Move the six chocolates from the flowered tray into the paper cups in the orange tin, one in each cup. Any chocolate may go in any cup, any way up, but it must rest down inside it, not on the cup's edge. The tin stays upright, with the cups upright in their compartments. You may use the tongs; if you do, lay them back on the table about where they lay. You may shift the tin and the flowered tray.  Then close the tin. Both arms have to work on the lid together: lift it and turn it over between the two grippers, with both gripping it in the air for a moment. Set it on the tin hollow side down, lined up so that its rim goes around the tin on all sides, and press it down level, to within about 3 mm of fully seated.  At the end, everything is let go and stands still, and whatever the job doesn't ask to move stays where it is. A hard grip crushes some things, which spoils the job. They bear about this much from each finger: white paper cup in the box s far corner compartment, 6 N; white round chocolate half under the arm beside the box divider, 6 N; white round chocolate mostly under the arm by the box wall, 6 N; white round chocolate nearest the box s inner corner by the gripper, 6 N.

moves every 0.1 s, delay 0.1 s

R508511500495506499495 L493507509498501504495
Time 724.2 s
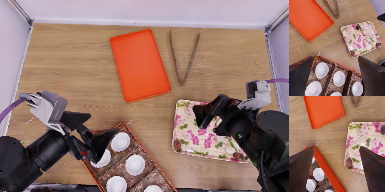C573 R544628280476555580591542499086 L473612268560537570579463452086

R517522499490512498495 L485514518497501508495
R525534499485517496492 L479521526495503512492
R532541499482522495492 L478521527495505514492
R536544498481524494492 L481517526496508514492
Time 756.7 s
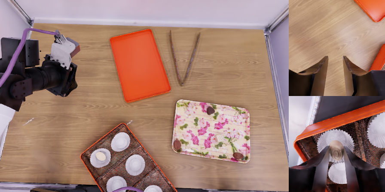C573 R489678202460590483462500593027 L441641304531581550585500448029

R499510498
R500509498
R501510498
R501510498
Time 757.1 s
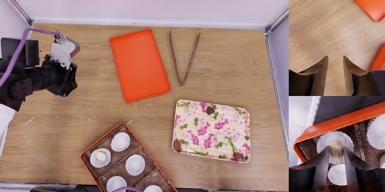C573 R489678202459590483462500593027 L441641304531581550585500448029

R501509499500501498514
R501505499500501498509
R500501500500500500506
hold
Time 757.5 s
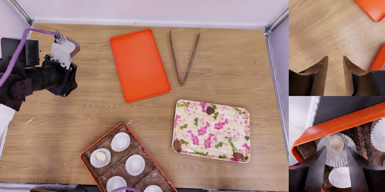C573 R490681202461591483463501593037 L441641304531581550585500448029

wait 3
R502486501
R504472502
R506458502
R504444503
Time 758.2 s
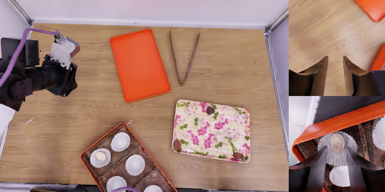C573 R491679202464592483463502593036 L441641304531581550585500448029

R510441506500505503500
R519446509500509501500
R531462513500517498500
R536473516499523498500
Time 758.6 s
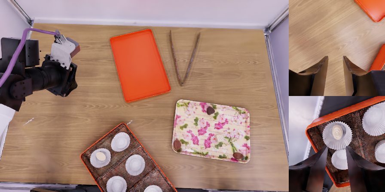C573 R493664203459590485467501594036 L441641304531581550585500448029

R537482518499528498500
R539490518499530498500
R541496518499531497500
R540498518500531498500
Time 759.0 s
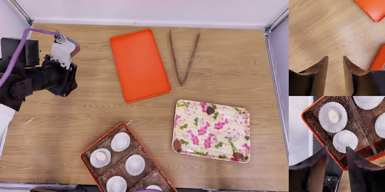C573 R502660207457590495491502600036 L441641304531581550585500448029

R539497518500531498500
R538496519500532499500
R537496519500532499500
R538497519500532498500
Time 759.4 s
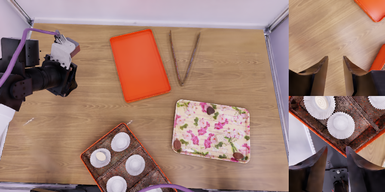C573 R511659211456590506519502598036 L441641304531581550585500448029

R539498519500532498500
R540498518500532498500
R541499518500532497500
R541499518500531497500
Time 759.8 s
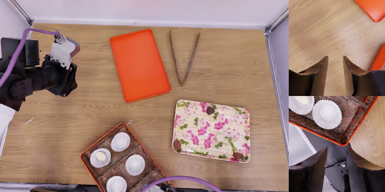C573 R520658216459590517546504589036 L441641304531581550585500448029

R541500518500531497500
R542501518501531497500
R543502517501531496500
R543502516501531496500
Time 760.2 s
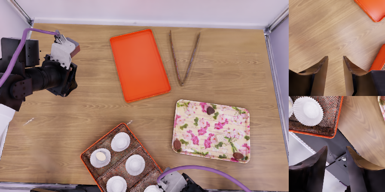C573 R529657221466590527569504572036 L441641304531581550585500448029

R543503516500531496500
R543504516500531496500
R543505515500530496500
R543506514500530496500
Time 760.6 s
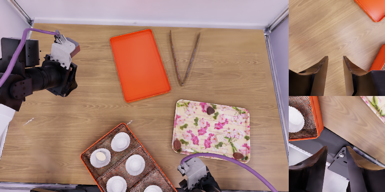C573 R539657226475590536587505549036 L441641304531581550585500448029

R542507513500529496500
R542507513500529496500
R542507513500528496500
R541508512500528496500
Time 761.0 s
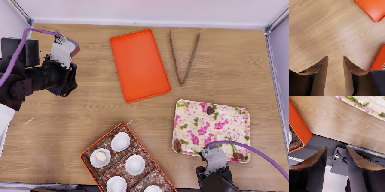C573 R549659231487590541598505521036 L441641304531581550585500448029

R541508511500527496500
R540508510500527496500
R540508510500527496500
R539507510500526496500
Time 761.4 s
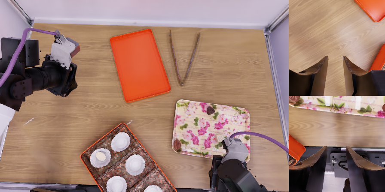C573 R559661236500591542599504491036 L441641304531581550585500448029

R538507511500525496500
R536506512500524497500
R535506513501523497500
R535506513500523497500
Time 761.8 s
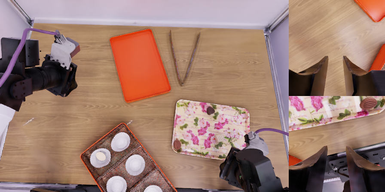C573 R570663240513590541592504461036 L441641304531581550585500448029

R534507513500522497500
R534508514499523498500
R533510513500521498500
R531512512500519498500
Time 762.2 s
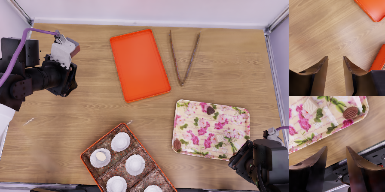C573 R579666244523591534579503439036 L441641304531581550585500448029

R526512511501515497500
R518508508501509497500
R514507507502506497500
R513508504501504497500
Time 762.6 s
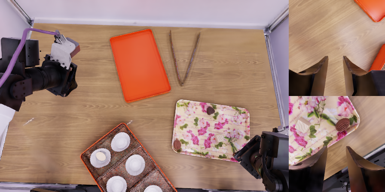C573 R584669247527591531572503430036 L441641304531581550585500448029

R513511502500504497500
R512510501500503497500
R510508502500502497500
R510507502500502498500
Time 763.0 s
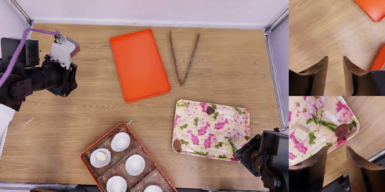C573 R586673248528591531569503427036 L441641304531581550585500448029

R510508501499502498500
R510508500
R507506499
R505503499
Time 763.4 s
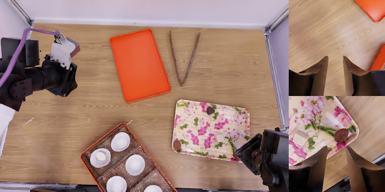C573 R588675249529591530567503426036 L441641304531581550585500448029

R504501499
R504501498
R504501497
R504501497
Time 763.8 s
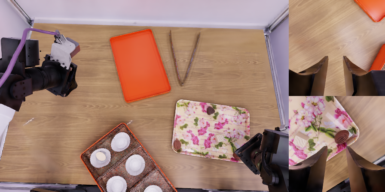C573 R588675249529591530567503426036 L441641304531581550585500448029

R504501497
R503501497
R502500498
hold
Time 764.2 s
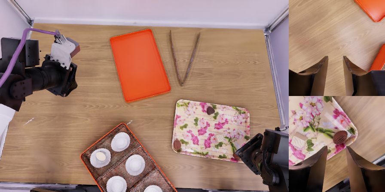C573 R589675249529591530568502426036 L441641304531581550585500448029

hold
hold
R502505499500505499500
R503511498500510499500
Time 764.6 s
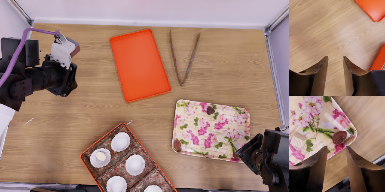C573 R589675248530591529568502426036 L441641304531581550585500448029

R504516498500515500500
R504517500501518500500
R503511503503515500500
R502509505504511500500
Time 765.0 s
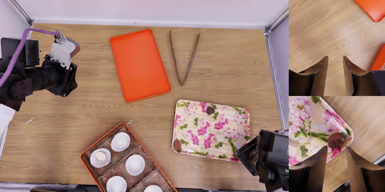C573 R590680247534591522558498419036 L441641304531581550585500448029

R502508505504507500500
R501509505503505500500
R501508504502503500500
R501508504502503500500
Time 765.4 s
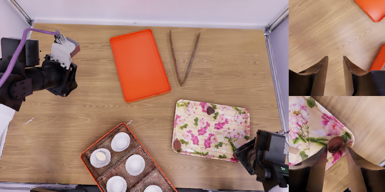C573 R591683248535591523556500417036 L441641304531581550585500448029

R500509502501503500500
R499507501
R499505501
R498504501
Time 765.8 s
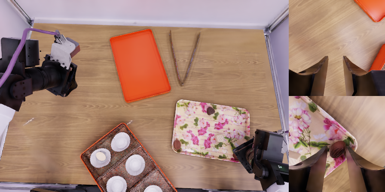C573 R591685248535591524555500417036 L441641304531581550585500448029

R498504502
R498503501
R497502501
R497501501
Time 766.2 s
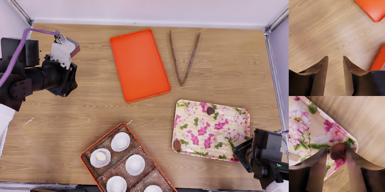C573 R591685249535591523554500416036 L441641304531581550585500448029

R497501500
R498501500501502501495
R498501500501501501495
R498501500501501501492
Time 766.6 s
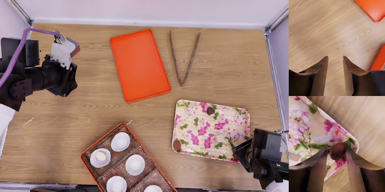C573 R591685249536591523554500416032 L441641304531581550585500448029

R498501500501501501492
R498501500500500501492
R498501500500500501492
R498501500500500501495
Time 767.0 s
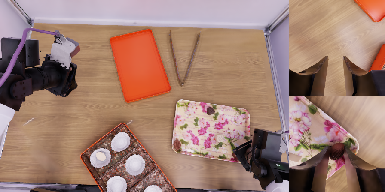C573 R591685249536590523553500415028 L441641304531581550585500448029

R498501500500500501495
R498501500500500501506
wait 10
R496487500
R493473500
R488460501500498500500
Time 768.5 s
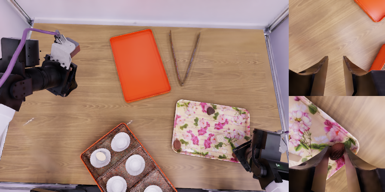C573 R589685248534591522554501416028 L441641304531581550585500448029

R489448504502497499500
R482450505502493498500
R476457502500489497500
R468467500498484497500
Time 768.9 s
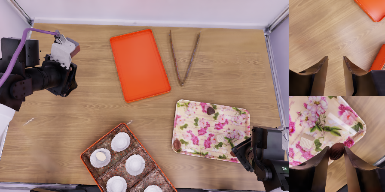C573 R582673251530591527561504421028 L441641304531581550585500448029

R467471501499482496500
R468473503500481496500
R468475505501481496500
R468475507502481495500
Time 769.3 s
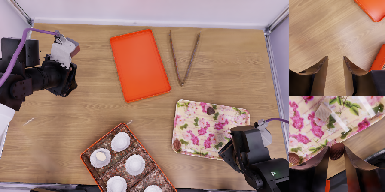C573 R568668250522592532578503438028 L441641304531581550585500448029

R467476509503481496500
R466476511504480496500
R466477512504480496500
R464478513504480496500
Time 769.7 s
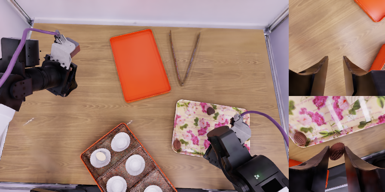C573 R554664250513592536591503458028 L441641304531581550585500448029

R463478514505479496500
R462479515505478497500
R462480516505477497500
R461481516505476498500
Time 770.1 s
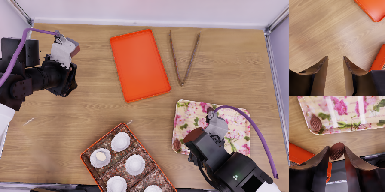C573 R541662251507593537598501479028 L441641304531581550585500448029

R457482517506474499500
R455483518506473500500
R453483519506473500500
R452484520506473501500
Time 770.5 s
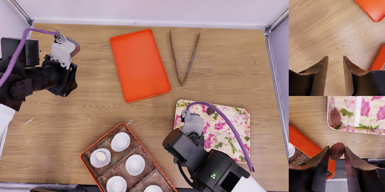C573 R528662252498593537600500503028 L441641304531581550585500448029

R451484519507473501500
R450485519507472502500
R450485519507472502500
R449485519506472502500
